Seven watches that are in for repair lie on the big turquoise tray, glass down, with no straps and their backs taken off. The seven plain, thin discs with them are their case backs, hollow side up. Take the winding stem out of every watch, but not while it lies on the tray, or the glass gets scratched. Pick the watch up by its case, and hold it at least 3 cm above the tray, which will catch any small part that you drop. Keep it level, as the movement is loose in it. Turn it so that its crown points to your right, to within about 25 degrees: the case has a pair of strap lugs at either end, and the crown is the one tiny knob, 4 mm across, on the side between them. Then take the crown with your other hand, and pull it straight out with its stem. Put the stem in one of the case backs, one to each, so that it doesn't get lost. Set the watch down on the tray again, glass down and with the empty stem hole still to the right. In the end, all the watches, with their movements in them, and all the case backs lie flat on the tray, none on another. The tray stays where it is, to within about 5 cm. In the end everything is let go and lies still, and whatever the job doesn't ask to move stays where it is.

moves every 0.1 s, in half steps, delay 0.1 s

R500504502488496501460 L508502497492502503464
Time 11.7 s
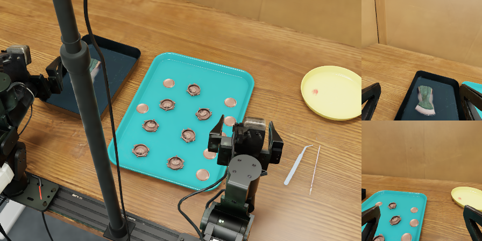C554 R536703399518505598598500482093 L421703446517503598597485483094

R500508504478492504460 L515502495483504506464
R499504506468486503460 L529496491475504508483
R495480508470482499460 L539470488477504508500
R491474511468476497471 L550460485479500508500
R489476513468474495491 L550464485479494508500
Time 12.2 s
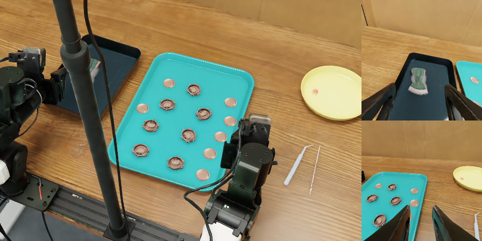C554 R537711399513530594599503485019 L430710443525525593597489477059

R491476515471474493500 L554468485479490506500
R493474515473476491500 L553466489482486504500
R497470514483480490500 L539462496490484497500
R500470516485482489500 L545460496492484495500
R502472516483482488500 L555464491488488495500
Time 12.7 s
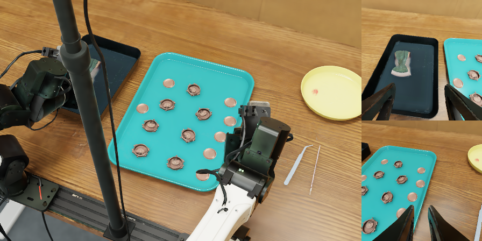C554 R535714399501556583600503497015 L443712437525547585596497473059

R502474516483484490500 L565466492488490495500
R504474516483484488500 L571468491489490493500
R506476517483484488500 L580468487487492493500
R506478521483484486500 L584468488487494491500
R508480521481484486500 L588470486485494491500
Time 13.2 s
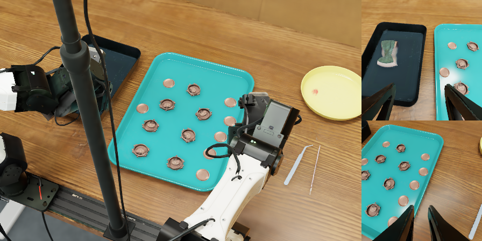C554 R535715399494571570600503506015 L456714433520561577596502473059

R508482519479484486500 L588474482483496492500
R512482521481486484500 L590474482483498492500
R512484521479486484500 L594480479479500492500
R512486521475484484500 L599484475476502494500
R512484521481486484500 L588484478478502494500
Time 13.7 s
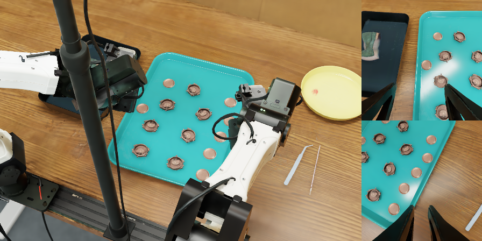C554 R535717399489585551599504515015 L471714429516572568596505472059

R514486521486488483500 L584486478476504496500
R512484519487490485500 L578486477476504496500
R512484521489490487500 L576486479478504496500
R512482519497492490500 L566488478478506498500
R510480517503494490500 L558488481480504498500
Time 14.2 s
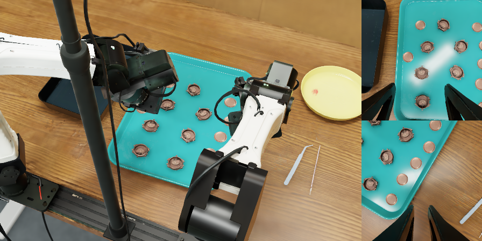C554 R536719400490592537598502521015 L484715425513582555595506469059

R506478517505496492500 L552488485482504496500
R506478517507498493500 L546488486484504495500
R504478516507498495500 L539488490486504495500
R505484513504498496500 L537486491488504497500
R503490510 L537486493488504499500
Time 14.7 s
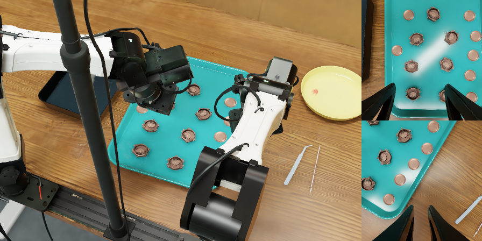C554 R537717401492592538597499522015 L490716422512588546594505466059

R501496506 L537488495488504499500
L535488495490504497500
L526488498494502495500
L522486502497502494500
L518486504
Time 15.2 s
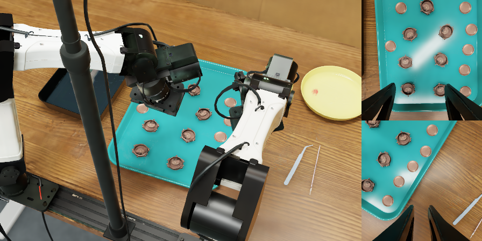C554 R537716402493592538597498523015 L493716420511591540593505464059

L518486506
L518484506
L517484508
L511488507
L506496505
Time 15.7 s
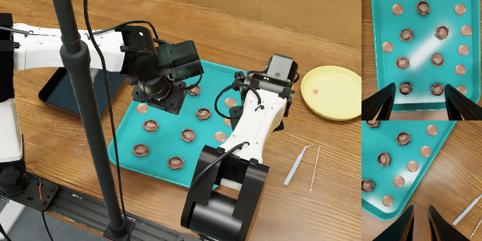C554 R537716402492592538597498523015 L495715420513591539593502464059

L502498504
hold
hold
hold
hold
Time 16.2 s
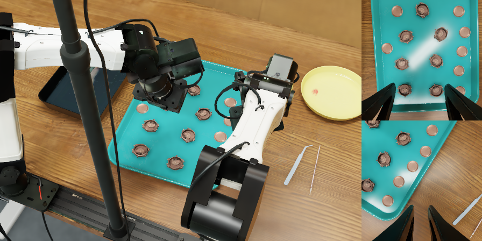C554 R537716402492592538597498523015 L495714420513591539593502464059

hold
R502508502508494501500 L504510500494510503500
R504518504514486503500 L508518501487520507500
R504540500517478508500 L514538499481532510500
R501564490517474514500 L520552496477540512500
R499576490519468516500 L527566492475546514500
R495580491518466520500 L531572491474548516500
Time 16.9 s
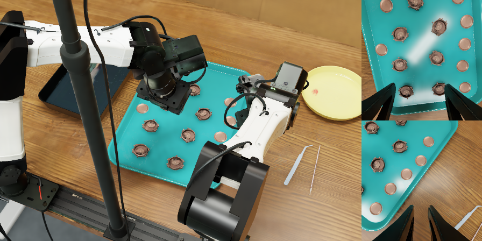C554 R541720406490586549595494531015 L497721421512595528587504452059

R489574489518464522500 L533572491474550516500
R485562489520464522500 L531564493477548514500
R479540488516472518500 L523542492481536508500
R477530490518472518500 L517534492483536510500
R479524490520472520500 L515528491483536512500
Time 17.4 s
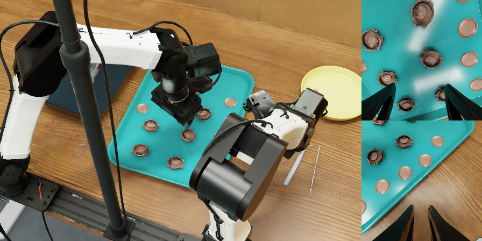C554 R543731407474579555588496547015 L501734421506599512572504430059

R483524486516478520500 L513526493485532511500
R483520488516480518500 L509526493485534515500
R485514493519482516500 L507522493484536517500
R487512493515486513500 L509516495489530511500
R487504493511492511500 L507518495489528511500
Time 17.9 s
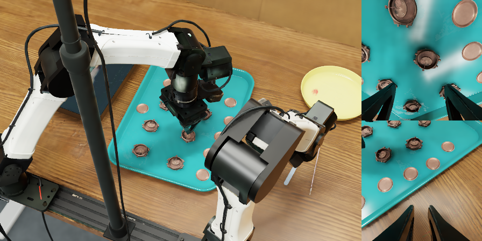C554 R543736407461572557582498558015 L503739420497600502556504417059

R489498493507496509500 L504514496489528513500
R491500493505498509500 L506518497489530513500
R493500491503500508500 L506522497489530513500
R493502491501502508500 L504522496491528513500
R493502491501502508500 L504514496493520509500
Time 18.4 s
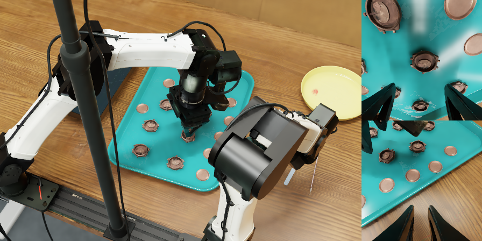C554 R542735407458570558579497561015 L503741420487599497540503408059

R491504491499500506500 L503510494496512504500
R493506491 L503504494498508502500
R495506493 L501502494
R496504496 L501504494
R498504498 L497506492
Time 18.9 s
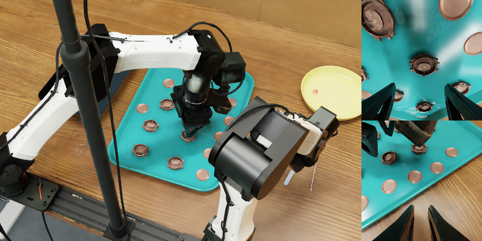C554 R541735407456568559580498560015 L504742421485599496534502406059

L499506492
L499504494
L498504496
hold
hold
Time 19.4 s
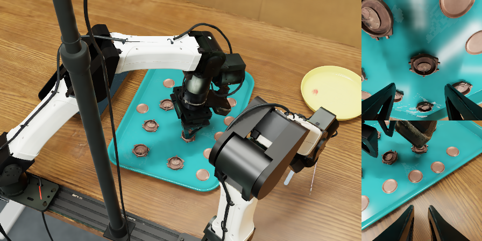C554 R541736407456568559580499560015 L503743420483599496533502406059

hold
L502512496
L505522494
L503522492
L501528492
L499530490
L499532490
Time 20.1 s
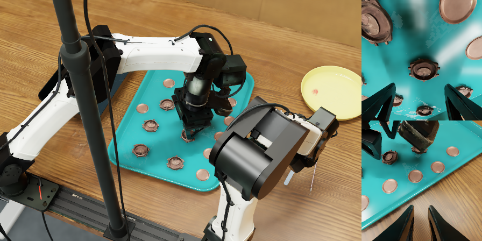C554 R541736407456568559580499560015 L505745421485599496533502406059

L497530490
L495528489
L495530491
L495530491
L493526491
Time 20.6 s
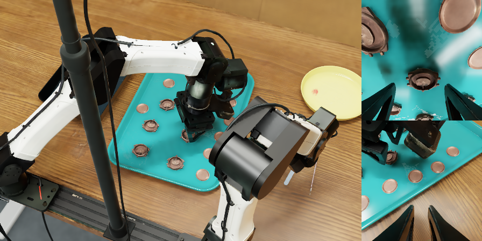C554 R541736407456568559580499560015 L506748421485599496533502406059

L493520489
L493514489
L493514489
L493514491
L493514491
L493510491
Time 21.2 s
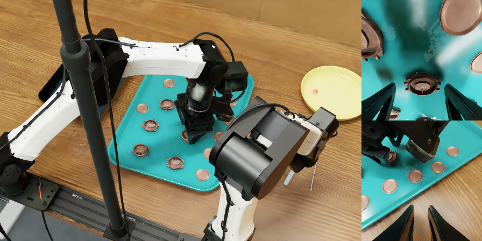C554 R541736407456568559580499560015 L506750420484599496533502406059

L497506494
L498504498
hold
hold
hold
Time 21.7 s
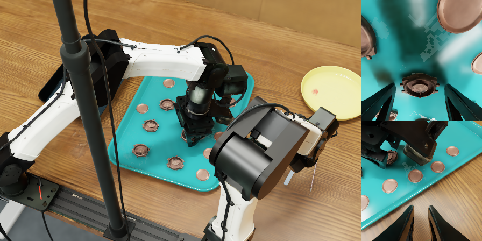C554 R541736407456568559580499560015 L505751419483598496533502406059

hold
L500500500500500500469
L500500500500500500469
L500500500500500500485
L500500500500500500492
L500500500500500500492
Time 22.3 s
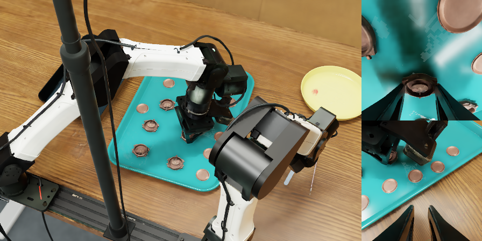C554 R541736407456568559580499560015 L505751419483598496533502406037

L500500500500500500492
L502488502
L506476503
L503458510500488498490
L502438518503476494490
L499426528503462492490
L492416537505452490490
L492418545507444487490
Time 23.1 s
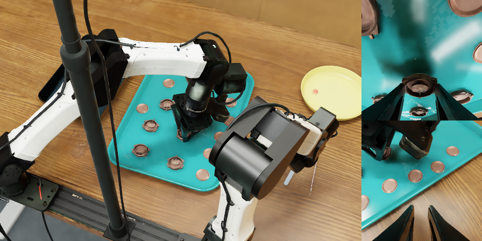C554 R541736407456568559580499560015 L502748419478597492542502409037

L490422545507442485490
R494500501502498502500 L488428539507442485490
R487498505506496505500 L483440533507442489490
R477500510507494507500 L479454528505442490490
R468498517511492509500 L481460526505442490490
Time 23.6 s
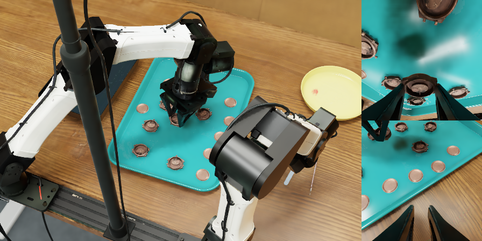C554 R541736407456568559580499561014 L498742425482598487570504429037

R454494522513490513500 L483458527505440490490
R445492525512490517500 L487456529507440491490
R437492526512492519500 L489454527507440491490
R433492528510492519500 L490456525507440491490
R429492525506494521500 L490456523507440493490
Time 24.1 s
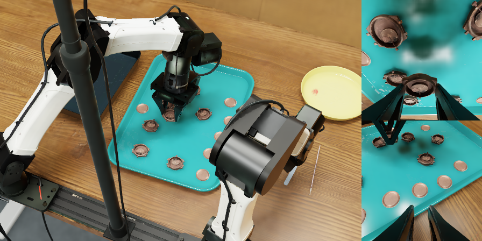C554 R534737412451562562575494566014 L495743429487598484591505458037

R427492527506494523500 L490456523505440492490
R427492527504494522500 L492458521507440493490
R425496525502494524500 L492458521507440491490
R429496523500494524500 L494458520507440493490
R430498521498494524500 L494456520505440492490
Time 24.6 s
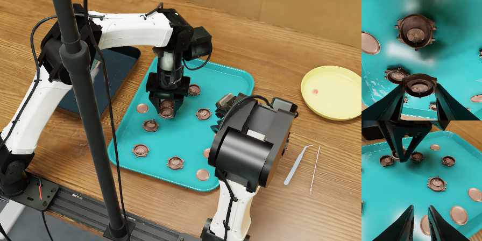C554 R521737419444553564571492570014 L493743432492598482599507492037

R436498520498492524500 L496458520507440493490
R438498518498492522500 L496458518507438493490
R444498517498492522500 L496458516507438493490
R447498513500492522500 L496458516505438492490
R455498510500492520500 L498458516505438492490
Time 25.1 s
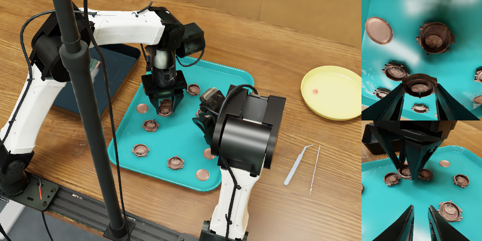C554 R510737425436544563568494573014 L492742434498598482596507527037

R457500506498490520500 L498460516505438492490
R461498506500490520500 L499460512505438494490
R463496507502488518500 L499460512505438494490
R465496505500488518500 L501460512507438495490
R467494507500488518500 L501460514507440493490
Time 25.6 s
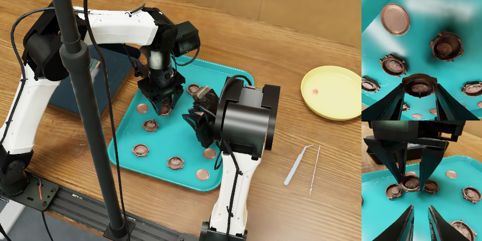C554 R504738428430536562565496576014 L492742435503599483580508559037

R475490506501490514500 L499460514507456493490
R477488508501492512500 L497460512505464494490
R477484512505492511500 L499460512507470495490
R477486514503492508500 L501462514507472493490
R477490514501492508500 L501462514507480493490
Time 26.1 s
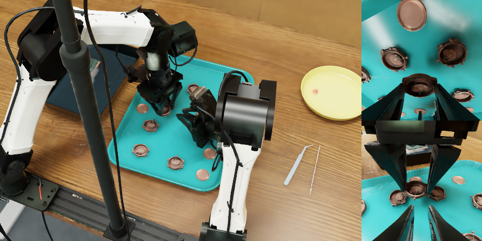C554 R500738429426531560563499578014 L492742435506599485564508577037

R478484520503494506500 L499462514507488493490
R484484519504496504500 L499462514507492493490
R489484515504496504500 L499462514507494493490
R495484516 L499462514509496493490
R495484516 L499468512507496495490
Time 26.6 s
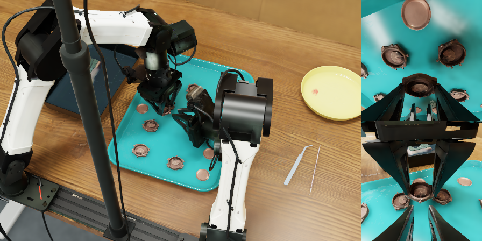C554 R498739429424530558561502579014 L492740436508599486559507580037

R495484516506498501500 L497482510
R495484516506498501500 L497496506
R495486512
R497490506
R498494502
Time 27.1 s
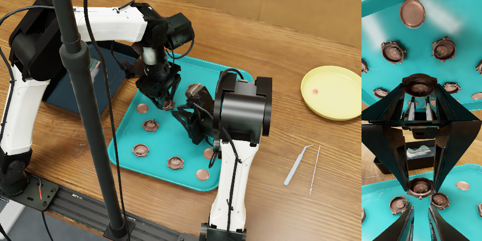C554 R497738431424529558561500579014 L492737437511599488558504581037

R498496502
R498496502
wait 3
R496494502
R489492505
R487492509
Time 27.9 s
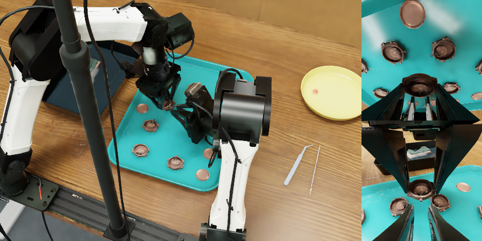C554 R497737431423529558560500580014 L492737437510599488558503582037

R491492511
R497494512
R501498508
R503500506
R505500507
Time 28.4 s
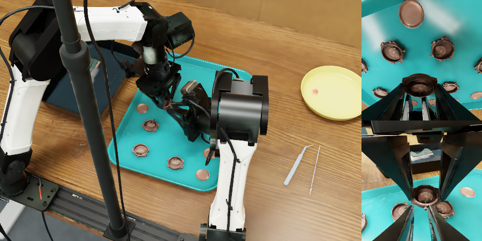C554 R494736432422528556559501581014 L492737437511599489558503582037

R505500507
R505500507
R504500504
R504498504
hold
hold
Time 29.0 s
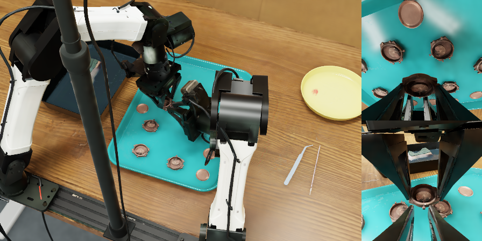C554 R495736432424529558560500580014 L492737438511599489558503582037

hold
hold
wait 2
R502494502
R502490504
R502492502
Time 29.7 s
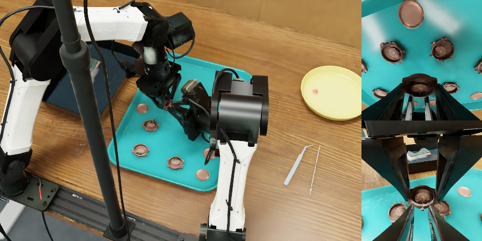C554 R495736433424529558561500580014 L492737437510599489558503582037

R502494502
hold
hold
hold
R502502500500500502486
R502500500500500502486
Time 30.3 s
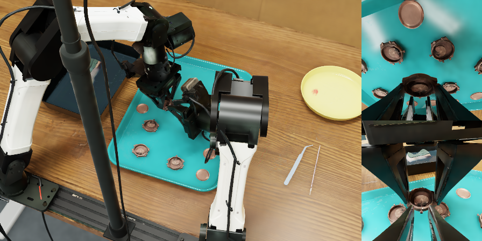C554 R495735433424529558561500580009 L492737437510599489558503582037

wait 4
R502502496
R507502493
R513502485
R522502478
R531502471
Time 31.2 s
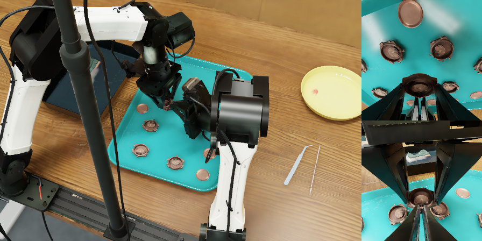C554 R496735433424528558561501580002 L493737437511599489558503582037

R537502465
R540506462495502491499
R538512457490504483499
R550512459488510475499
R564512466491514467499
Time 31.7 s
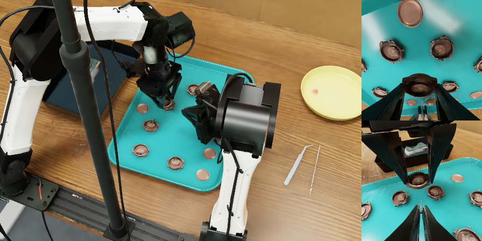C554 R504736428426535557563507577002 L493737437511599489558503582037

R577520473489518463499 L507508493
R582522480490518459499 L517516488
R584522486488518459499 L530528481
R581518492488516459499 L542532476
R559514496493510467499 L536522479
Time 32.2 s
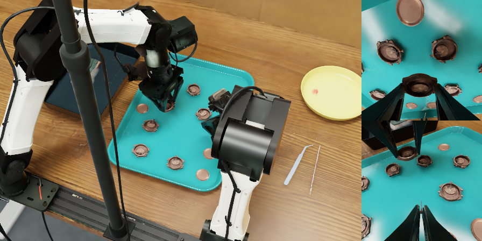C554 R517739421440556557573508568002 L494740436509599488558505581037

R551516497491512469499 L531520487
R545520492485512470499 L531518495505498494490
R541516492484512474499 L527516494
R534516497488510477499 L519518490
R526514496490510481499 L513520487
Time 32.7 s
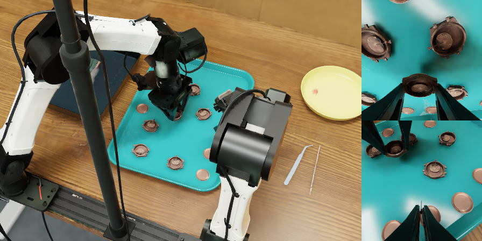C554 R524742419453569555578502563002 L499745434510599489558503582037

R520514496489508485499 L511522489
R517512494489508487499 L507522487
R514514497493506491499 L503522488
R508516497495504493499 L501522488
R504520496 L497522488
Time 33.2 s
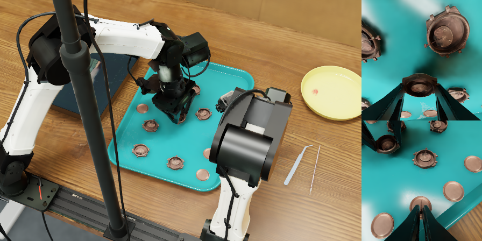C554 R528744419461575554581499559002 L502748434511599490558502582037

R501520494 L497518488
R497522490492500499499 L497514488
R495522487492500501499 L499510490
R495520487492500501499 L499510488
R495520487492500501499 L499510490
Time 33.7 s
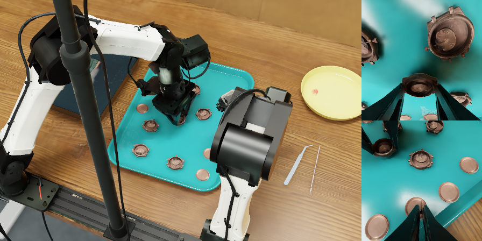C554 R529744420463575555581497559002 L501749434511599489557502582037

R495518487492500501499 L499508490
R497516488494500499499 L499506490
R497512490 L499504494
R495510489
R495510489
